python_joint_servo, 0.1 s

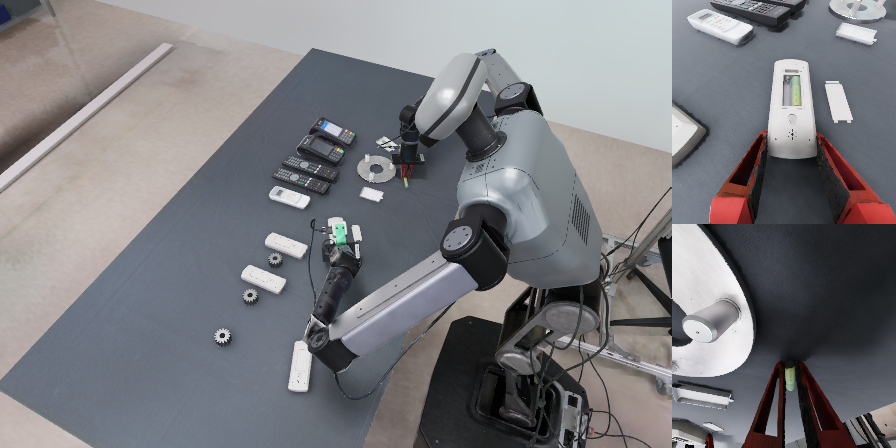R joints 8 111 -57 -21 -65 123, 279 -345 16, -7 16 -98, -91 -42 0, 9. L joints 1 144 -63 72 40 -38, 370 26 12, 37 -66 -65, -87 -49 0, 49. Camera 25 835 1167, 26 -59 -76, -91 -40 0
right.servo_j([0.133, 1.930, -0.988, -0.358, -1.127, 2.138])
right.gripper.move(0.009)
left.servo_j([0.024, 2.516, -1.098, 1.255, 0.697, -0.656])
left.gripper.move(0.049)

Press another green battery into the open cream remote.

right.servo_j([0.203, 1.899, -0.927, -0.310, -1.177, 2.159])
right.gripper.move(0.000)
left.gripper.move(0.005)
